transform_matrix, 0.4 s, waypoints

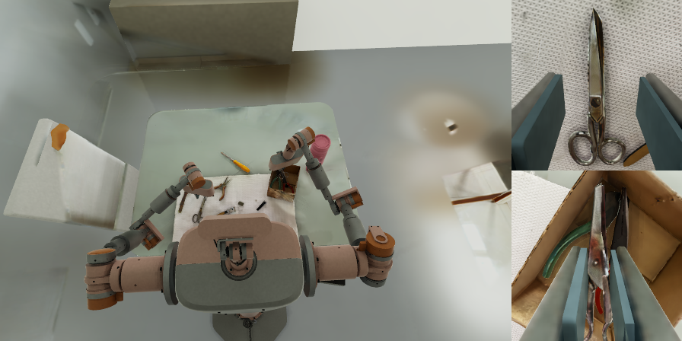R 507 -193 150, 20 6 -98, 30 -95 0, 10. L 414 190 71, 1 -1 -100, -27 -96 0, 35. Camera -151 -30 1334, 48 -3 -88, -6 -100 0
right matrix: 0.931 0.304 0.199 0.507 0.299 -0.953 0.059 -0.193 0.208 0.005 -0.978 0.150; gripper: 0.010
left matrix: 0.962 -0.272 0.012 0.414 -0.272 -0.962 -0.005 0.190 0.013 0.002 -1.000 0.071; gripper: 0.035

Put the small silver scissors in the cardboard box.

right matrix: 0.925 0.329 0.189 0.499 0.323 -0.944 0.061 -0.189 0.198 0.005 -0.980 0.072; gripper: 0.000
left matrix: 0.961 -0.276 0.008 0.412 -0.276 -0.961 -0.002 0.192 0.008 0.000 -1.000 0.021; gripper: 0.032
